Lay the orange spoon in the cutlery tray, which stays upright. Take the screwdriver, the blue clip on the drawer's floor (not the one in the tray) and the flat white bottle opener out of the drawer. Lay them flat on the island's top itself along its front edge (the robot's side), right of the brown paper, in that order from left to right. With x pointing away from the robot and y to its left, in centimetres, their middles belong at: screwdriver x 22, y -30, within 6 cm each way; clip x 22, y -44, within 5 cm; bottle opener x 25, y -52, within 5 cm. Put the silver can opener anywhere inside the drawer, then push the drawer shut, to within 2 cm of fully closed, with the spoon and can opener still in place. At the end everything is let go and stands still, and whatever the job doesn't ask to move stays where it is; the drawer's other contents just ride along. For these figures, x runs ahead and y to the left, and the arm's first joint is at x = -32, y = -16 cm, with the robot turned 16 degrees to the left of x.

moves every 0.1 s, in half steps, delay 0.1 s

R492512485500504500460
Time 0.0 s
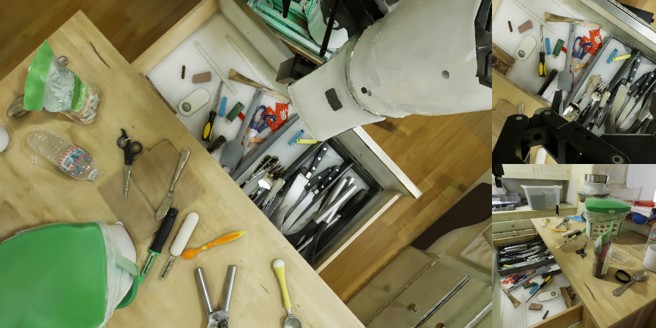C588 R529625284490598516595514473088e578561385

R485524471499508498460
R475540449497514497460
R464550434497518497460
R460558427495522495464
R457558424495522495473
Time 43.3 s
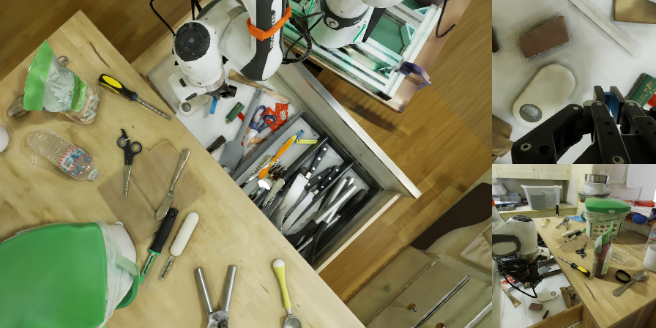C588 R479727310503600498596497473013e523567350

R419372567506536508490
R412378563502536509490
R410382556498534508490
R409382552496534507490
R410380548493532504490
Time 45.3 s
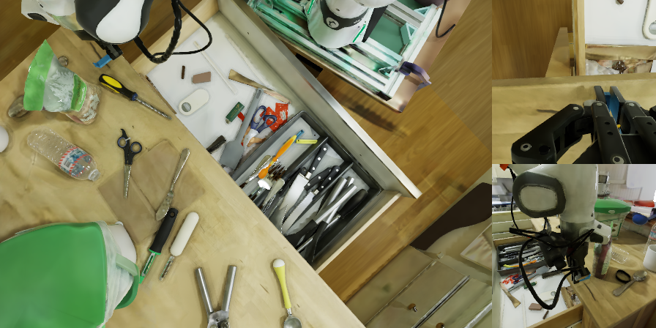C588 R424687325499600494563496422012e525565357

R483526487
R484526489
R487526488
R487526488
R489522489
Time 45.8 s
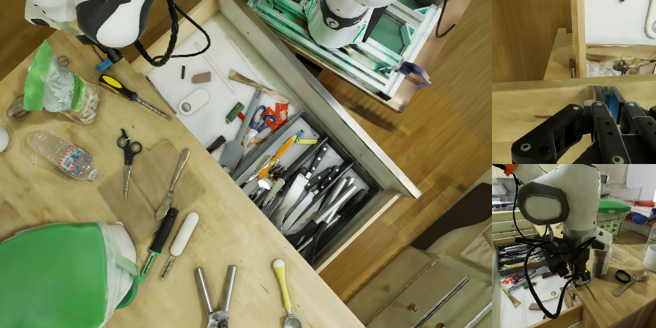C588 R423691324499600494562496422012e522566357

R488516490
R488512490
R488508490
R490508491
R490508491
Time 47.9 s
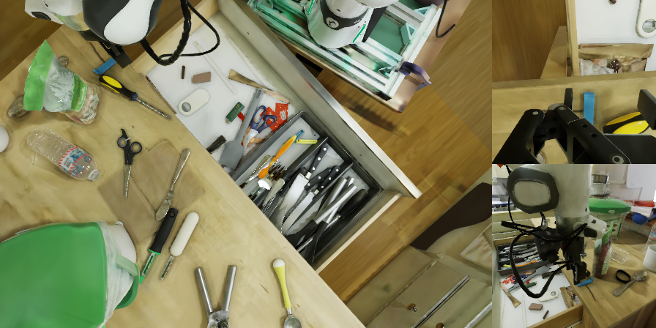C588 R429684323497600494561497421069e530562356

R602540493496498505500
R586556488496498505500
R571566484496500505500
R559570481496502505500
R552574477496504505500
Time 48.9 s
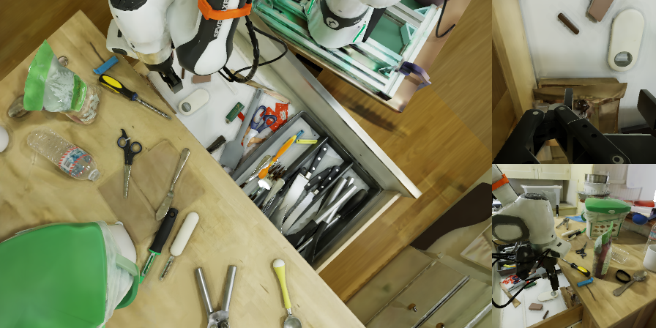C588 R450710315492599491560498420069e529563352

R546578484
R547574486
R537552494
R533544494499502502500
R526534497
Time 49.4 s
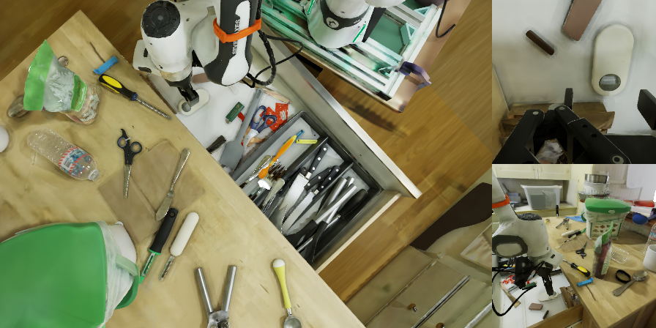C588 R457724310491599490559497420069e519569349

R525532499499502504500
R525528501
R520516503
R515512504498502501500
R511508505497502503500
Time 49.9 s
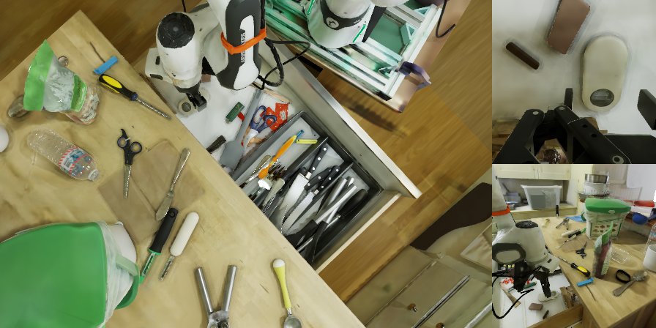C588 R461731308490599489559497419069e515573345

R511510507
R512512508499502504500
R515512506
R515512504499502504500
R513506504
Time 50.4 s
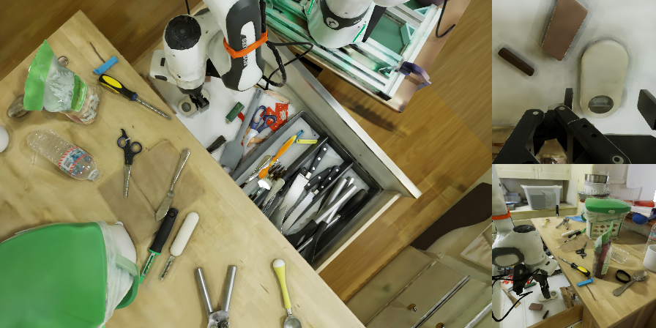C588 R462734308488599488559497419069e512575343

R511500507
R506496508
R504492509
R504490509
R504490509
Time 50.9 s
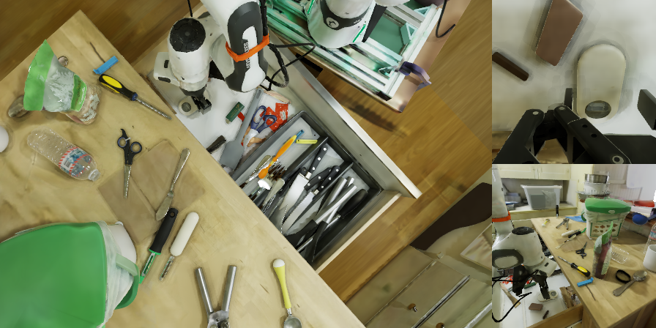C588 R463736307487598488559497419069e511576341

R506490508
R506490508
R505490505
R503490505
R501490502
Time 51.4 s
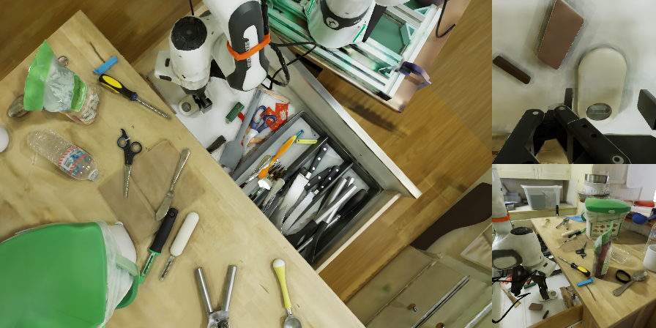C588 R463736308487598488558497419069e512576341

R499494502
hold
hold
hold
hold
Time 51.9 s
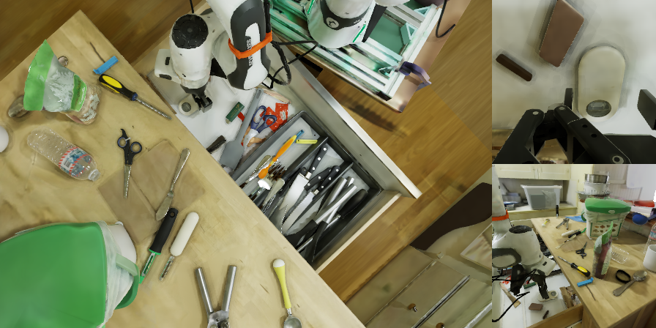C588 R463734309487598488558498419069e513575342

R498514501500498500500
R498522501
R496528499
R494530498
R493534494
R490534491
R486536490
R485538488
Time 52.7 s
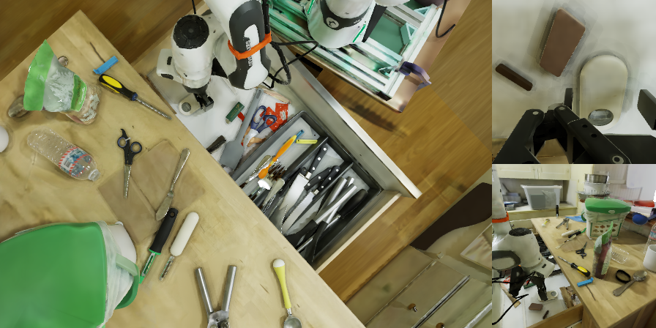C588 R464737310487598488558497418069e511576341

R485534488
R485528488
R486522490
R486518490
R486516490
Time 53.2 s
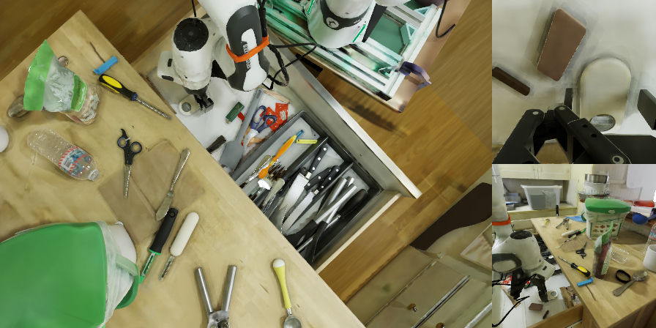C588 R464739309488598488558497418069e509579340

R486516490
R490516491
R493514494
R496508499
R498502501
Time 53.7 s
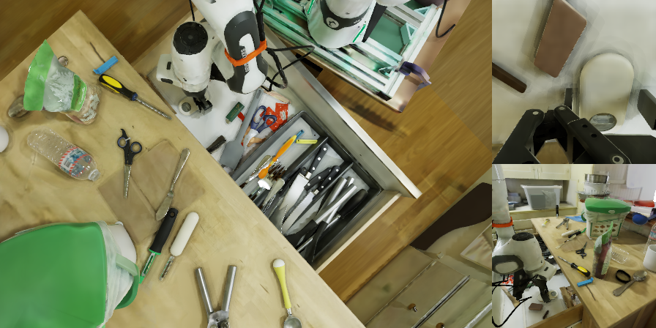C588 R463741308487598487559497419069e508580339

hold
R499496502
R502496501
R502496501
R502496501
R502496501
R502496501
R502496501
R502496501
R502496501
R502496501
R502496501
R502496501
R502496501
R504498501
R504498501
R504500501
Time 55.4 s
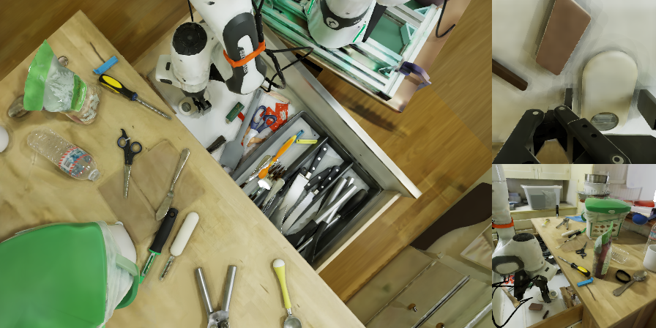C588 R462742308486598487559498419069e507581339

hold
hold
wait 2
R500500500500500500460
R500500500500500500460
R500500500500500500460
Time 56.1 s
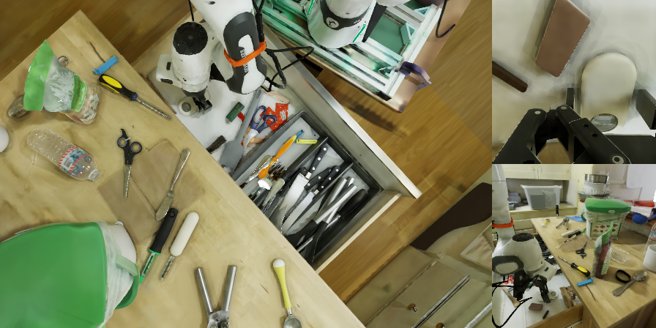C588 R462741308486598487559498419062e507581339

R502500501501498498460
R504502501501498498460
R502504501501498498460
R502504501501500498460
hold
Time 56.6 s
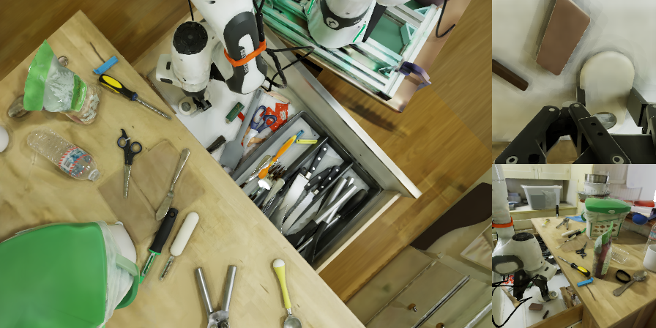C588 R462741308486598487559498419047e508580339

hold
hold
hold
hold
hold
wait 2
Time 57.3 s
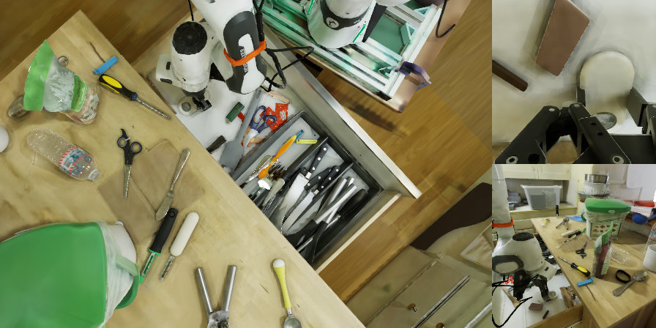C588 R462741308487598487559498419047e508580339

R503488503
R505472504
R505438514502498499490
R502404521504496499490
R487368540506490500490
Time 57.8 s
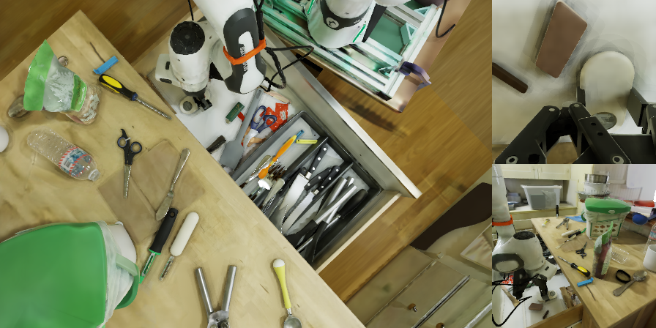C588 R463739309490599489559497419047e510578341

R476346558508488502490
R460340578510484503490
R450344590509482505490
R443356594505482504490
R438366589503480505490
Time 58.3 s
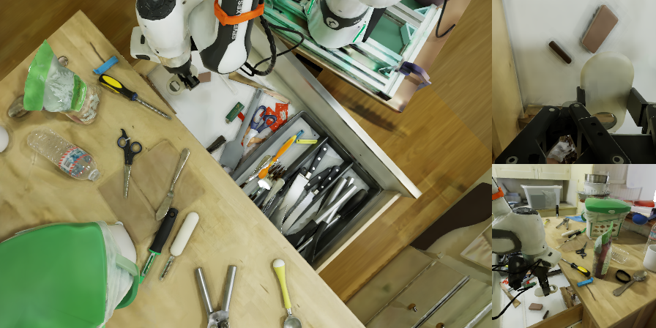C588 R457716320494600493566499425047e527564353

R428372582500478506490
R419374575498476506490
R410374564496472507490
R403374558493468509490
R398388540491466510490
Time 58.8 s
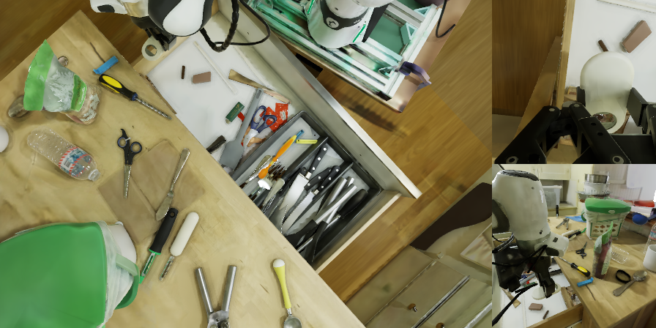C588 R446694336495600493577499436047e541559356

R396404525491466510490
R391432503490466508490
R389456488490468508490
R382486476490470506490
R377506470491472502490
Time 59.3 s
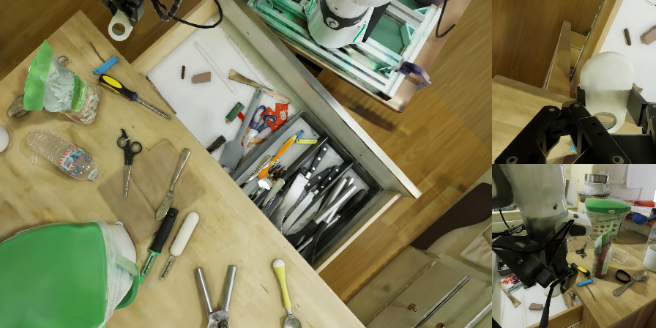C588 R431678341494599488589500455047e539559358

R377522466492474500490
R375532464494476500490
R380540463496478501490
R389544465498482501490
R408538473498486501490
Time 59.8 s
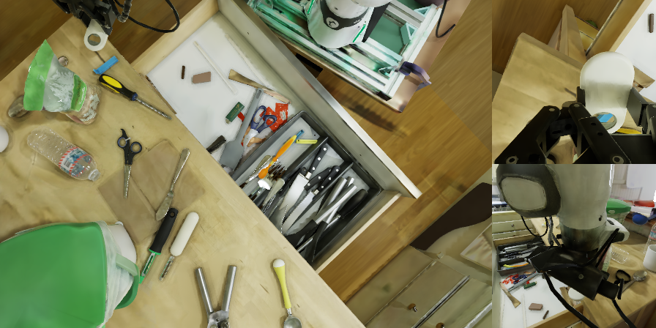C588 R415682336498598483595497470047e524565361

R425538477499490504490
R438536483499494504490
R448534486501496504490
R456528488501496504490
R461524489503498505490
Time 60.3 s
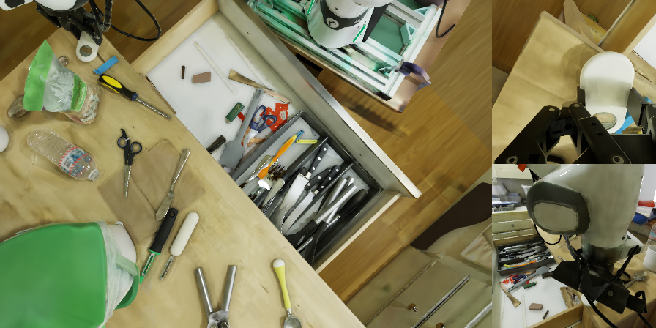C588 R408689332501598481597494475047e514572362

R465522490502498507490
R469522493502500507490
R469522493502500507490
R469524493504500509490
R466522495504500509490
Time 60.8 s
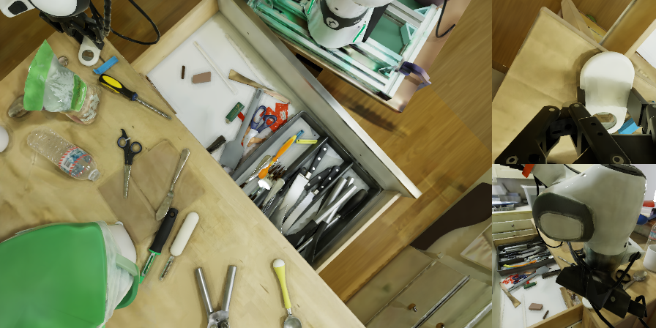C588 R407692331502598480597493476047e511574362

R466518495504500509490
R466514497504502509490
R468514497502502509490
R468514497502502509490
R468514497502502509490
R468514497502502509490
R472514496502502507490
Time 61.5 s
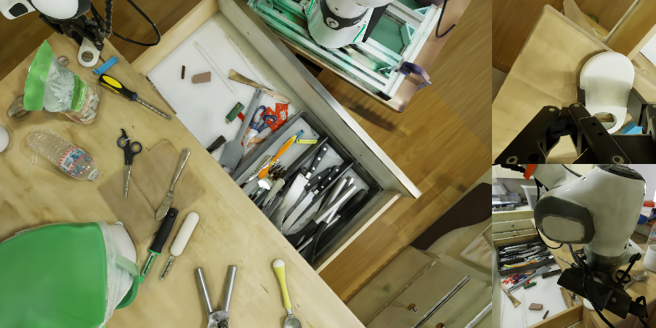C588 R406693331501598480597495476047e510575362

R482512497
R490512499
R498512499
R502510501
R504510501
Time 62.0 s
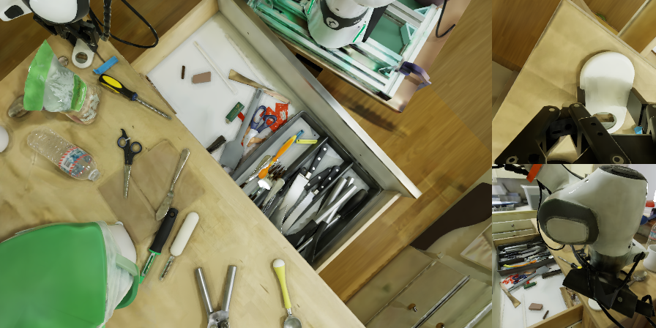C588 R403693330498598481597498476047e509576361

R504510501
R505496504501502498536
R504480507501502498536
R511464507502502499536
R517446507504502501528
R541436493504502499519
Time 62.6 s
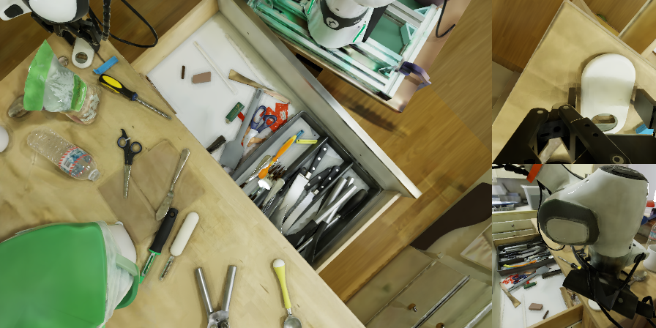C588 R402693331497598481597498476067e510575361

R567430483502504499511
R593434470503506497500
R614442463502508494500
R624450455500510494500
R625456453498510493500
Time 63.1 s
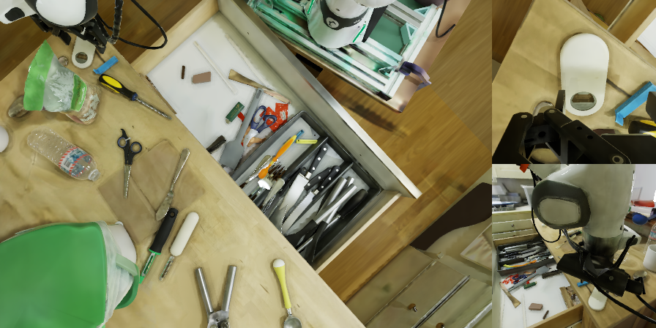C588 R409687326497598483597499476083e516571359

R623460453497510495500
R619464452497510497500
R614468448497508497500
R612470448499506498500
R607472444498504499500
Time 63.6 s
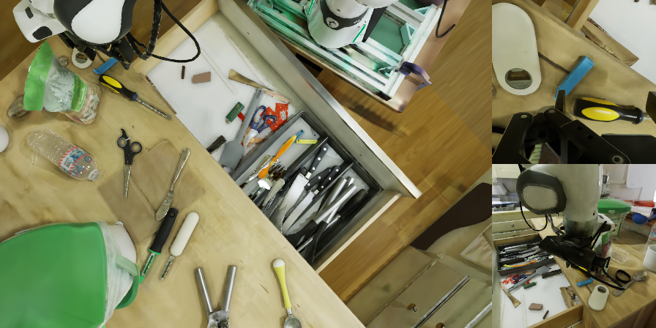C588 R425684315500598481597495475083e526564355

R603474443
R599474440498502501500
R597476440498500501500
R594478439496498501500
R590480438498498501500
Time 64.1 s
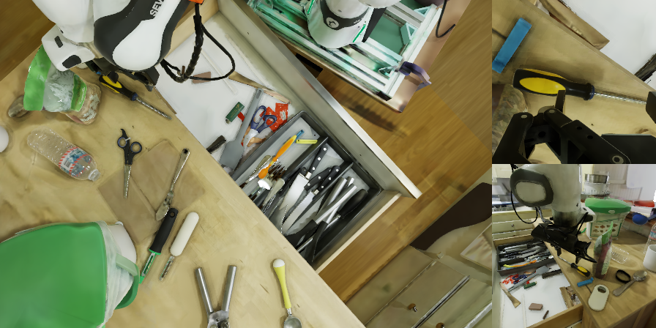C588 R439682302502598480597494478083e535561352

R583482438498496501500
R580482435498496501500
R574484433497494503500
R571484430497494503500
R567484429497494503500
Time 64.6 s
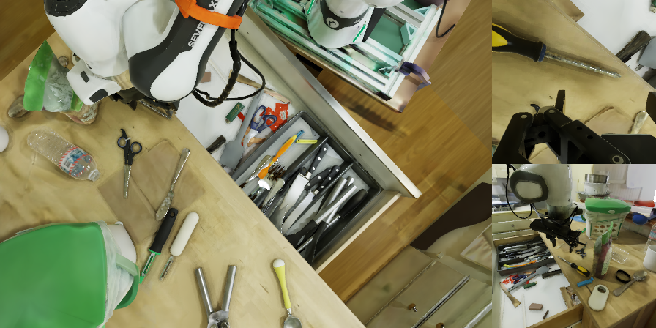C588 R450682287502597478599494485083e539560349

R565486429497494503500
R561486428497494503500
R558488427497494503500
R554490426498494501500
R550492425498494501500
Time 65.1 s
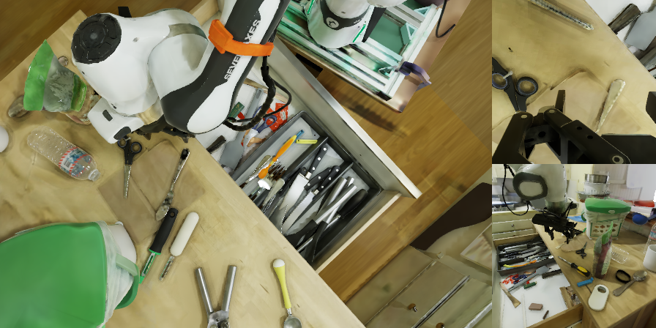C588 R459681271502597476600496493083e541560346

R543494420499494502500
R537494417499494502500
R532494413499494502500
R530496413498494501500
R528496412
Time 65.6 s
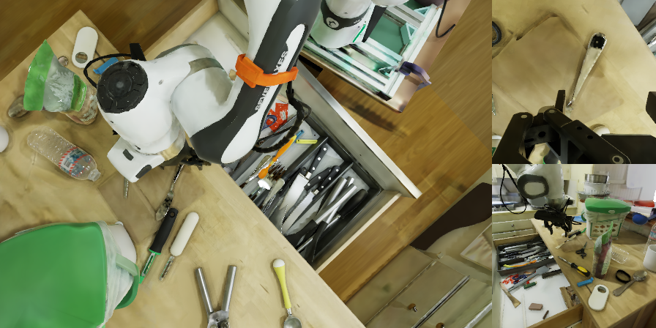C588 R466681254502597475600498500083e539561343

R526494412500496500500
R525494409500496500500
R525492407
R524492407498498499500
R524492407
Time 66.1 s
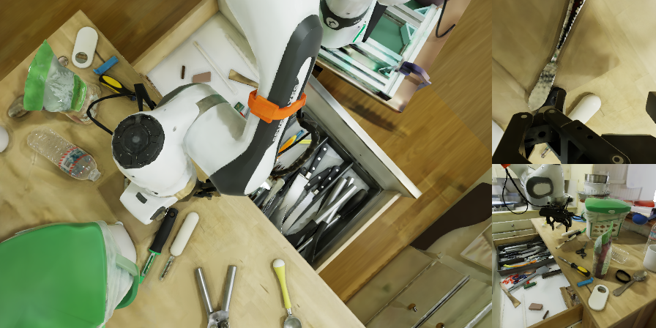C588 R471681237502597474600499505083e533564338

R522490406498500499500
R521490408498500499500
R519490408
R517490409500500500500
R517490409
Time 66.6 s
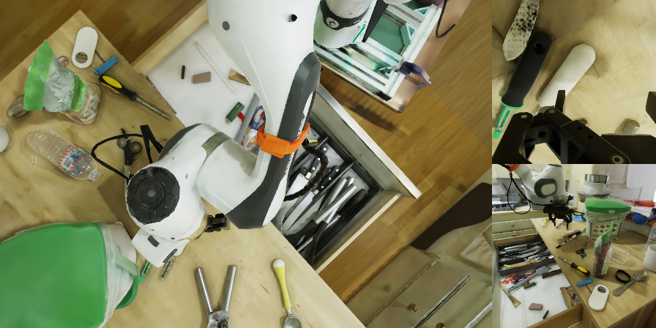C588 R476681219502596472600500508083e528569330

R516490411
R516490411
R516488411
R514488411505502497500
R513488414505502497500
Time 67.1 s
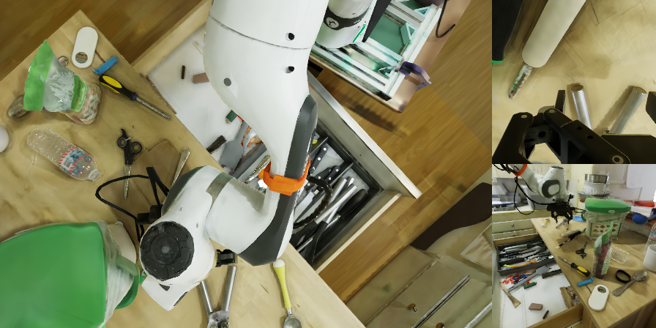C588 R480681201502596471600501509083e524577321

R507488438505502497500
R503488445507504498500
R503488453507504498500
R502486457507504498500
R504484462505504497500
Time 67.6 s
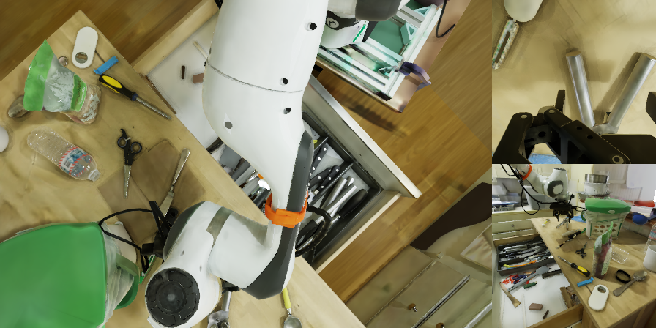C588 R482683189503596472600500509083e522584312

R501482475505504497500
R501484482507506498500
R500484485507506498500
R502484486509506498500
R502484486509504498500
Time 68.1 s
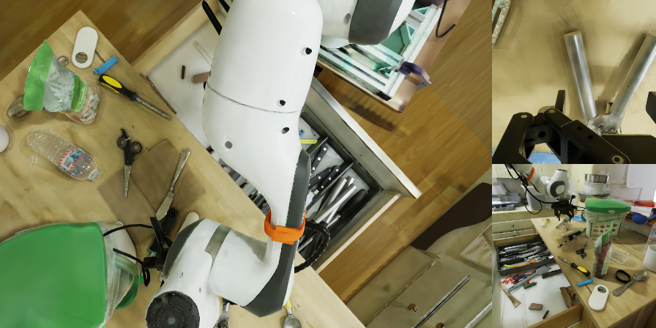C588 R483684183504596473600499509083e522589308

R502484486509504498500
R502484486507504496500
R501482490507506498500
R499480496505504497500
R498478501504504499500
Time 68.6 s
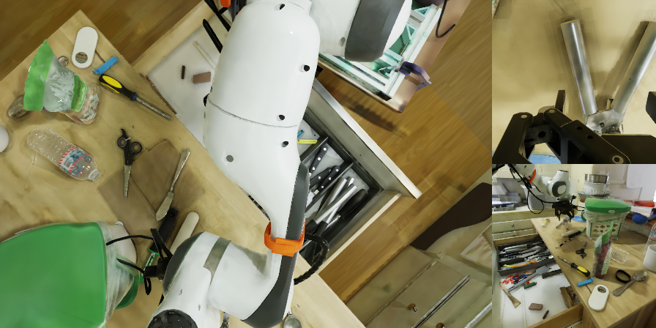C588 R484685180505597476600497508083e522593304

R498476506
R500476508
R502476509
R502478507
R502482507
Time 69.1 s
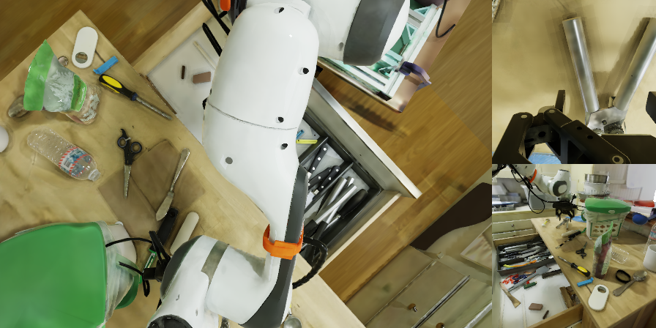C588 R483684179505597477600497507083e522594304

R502488507
R504492507
R502496507
R503498505
R503500505
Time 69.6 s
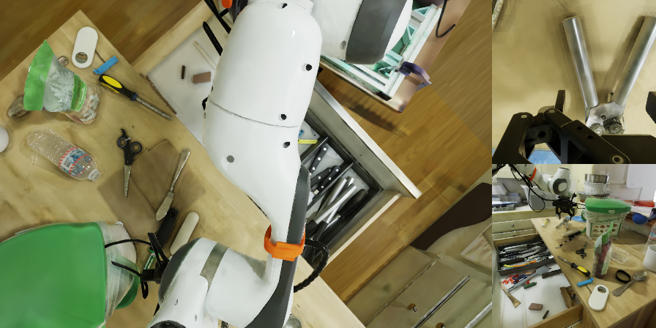C588 R483682180505597478600497506083e522594304

R503502505
R503502505
R503502505
hold
hold
hold
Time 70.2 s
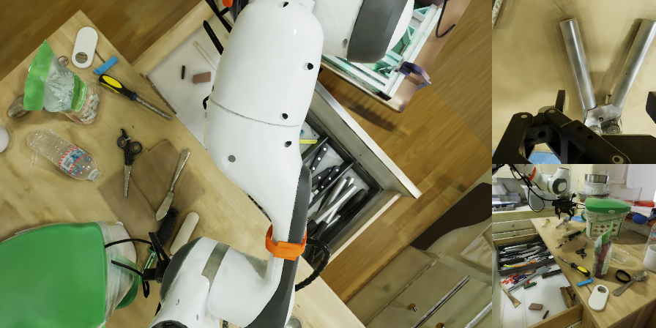C588 R484682180505597478600497507083e522593304

hold
hold
hold
hold
R499500496
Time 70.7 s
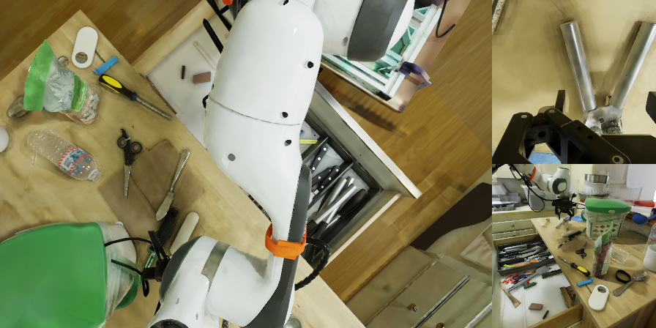C588 R484682181505598478600497506083e522593304

R501500496
hold
hold
hold
R505510491
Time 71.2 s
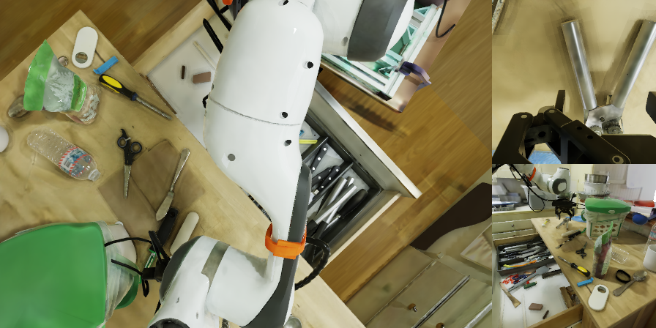C588 R483682180504597478600497506083e522593304

R511520484
R512530480
R511538476
R507540475
R502538478
R498530479
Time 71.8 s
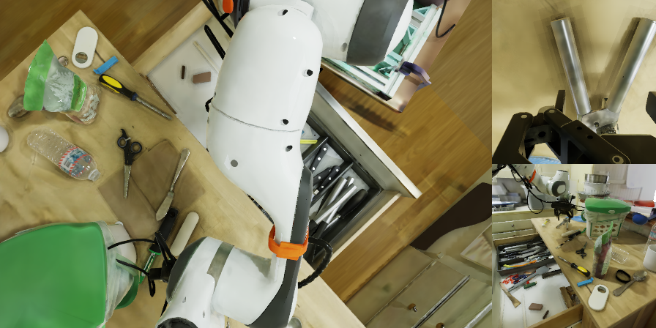C588 R486686179505597478600496507083e522594303

R495526480
R493524479
R493526479
R491524479
R491520479
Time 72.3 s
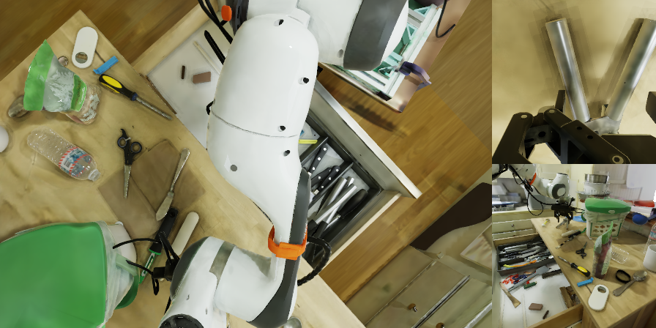C588 R487689179506597478600496507083e522596302

R491516479
R491512481
R491510481
R490508483
R492504485
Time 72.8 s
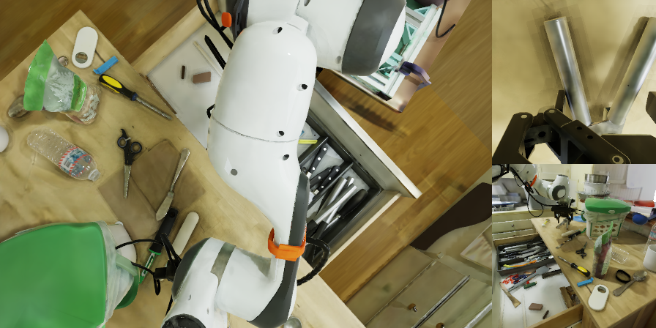C588 R487691178505597478600496507083e522597301

R492498492
R495496496
R498496501
R501496504
R502498507
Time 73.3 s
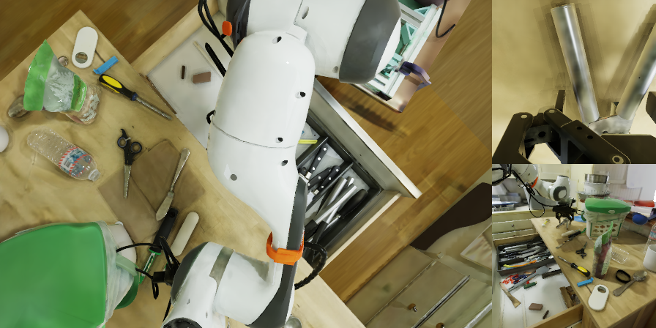C588 R485692175504597477600497506083e522600300

R504500507
R503500505
R503498505
R503498505
R503498503
